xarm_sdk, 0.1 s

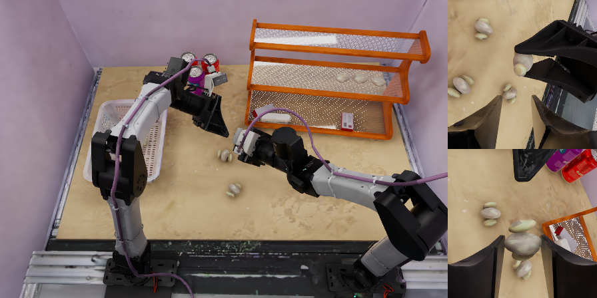R 342 15 147, 59 73 -35, 77 -38 51, 42. L 362 80 186, -4 -85 -53, -68 -37 64, 35. Camera -158 29 963, 51 5 -86, 3 -100 -4
right.set_servo_cartesian([341.9, 15.3, 147.2, 124.5, -52.1, 112.9])
right.set_gripper_position(403)
left.set_servo_cartesian([361.6, 80.4, 185.9, 129.6, -34.1, -27.2])
left.set_gripper_position(340)

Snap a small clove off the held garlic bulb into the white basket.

right.set_servo_cartesian([347.6, 15.5, 163.0, 118.1, -52.0, 117.5])
right.set_gripper_position(0)
left.set_servo_cartesian([360.9, 40.3, 179.2, 122.5, -37.3, -26.4])
left.set_gripper_position(347)
